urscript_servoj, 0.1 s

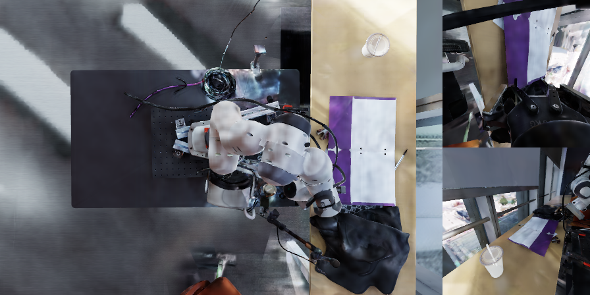R joints -2 18 -21 -143 142 152 -71, 472 -197 86, 68 -5 -73, 73 5 68, 58. Camera -12 -57 2005, 0 1 -100, 100 2 0
servoj([-0.0414, 0.3124, -0.3679, -2.4923, 2.4837, 2.6489, -1.2394])
rq_move(80)

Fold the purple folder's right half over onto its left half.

servoj([-0.0320, 0.3169, -0.4088, -2.5376, 2.5732, 2.6071, -1.3642])
rq_move(81)
